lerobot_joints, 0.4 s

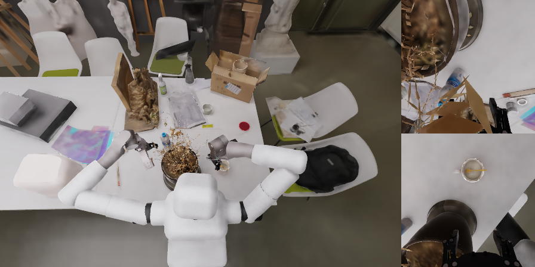R joints 149 29 -130 -121 -123 -32 -62, 284 -101 287, 4 4 -100, -88 -48 -5, 66. L joints -138 72 129 -114 -6 -30 -75, 383 276 269, 22 -12 -97, -37 91 -20, 66. Camera -113 -5 1343, 49 -2 -87, -2 -100 1
{"right_j1.pos": 149.3, "right_j2.pos": 29.0, "right_j3.pos": -129.6, "right_j4.pos": -121.1, "right_j5.pos": -123.3, "right_j6.pos": -31.7, "right_j7.pos": -62.0, "right_grip.pos": 94, "left_j1.pos": -138.4, "left_j2.pos": 71.5, "left_j3.pos": 129.3, "left_j4.pos": -113.6, "left_j5.pos": -5.7, "left_j6.pos": -29.8, "left_j7.pos": -74.7, "left_grip.pos": 94}

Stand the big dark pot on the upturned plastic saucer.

{"right_j1.pos": 153.8, "right_j2.pos": 39.9, "right_j3.pos": -134.8, "right_j4.pos": -124.1, "right_j5.pos": -131.7, "right_j6.pos": -27.0, "right_j7.pos": -68.6, "right_grip.pos": 94, "left_j1.pos": -136.8, "left_j2.pos": 71.1, "left_j3.pos": 129.9, "left_j4.pos": -103.7, "left_j5.pos": -4.0, "left_j6.pos": -39.0, "left_j7.pos": -73.6, "left_grip.pos": 94}
